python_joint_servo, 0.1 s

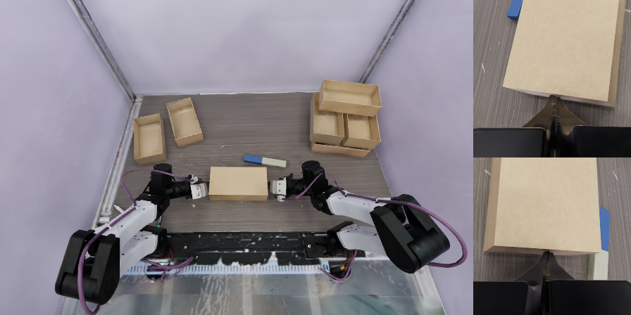R joints 25 73 14 25 -42 -59, 223 -93 53, 26 88 -41, 86 -1 52, 0. L joints -11 60 12 9 50 61, 223 148 63, 34 -85 -40, -88 -15 -45, 0. Camera -113 16 856, 49 2 -87, 0 -100 -3
right.servo_j([0.444, 1.267, 0.241, 0.437, -0.737, -1.033])
right.gripper.move(0.000)
left.servo_j([-0.190, 1.047, 0.213, 0.159, 0.875, 1.064])
left.gripper.move(0.000)

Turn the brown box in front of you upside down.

right.servo_j([0.420, 1.316, 0.222, 0.548, -0.829, -1.090])
left.servo_j([-0.152, 1.122, 0.203, 0.218, 0.985, 1.142])
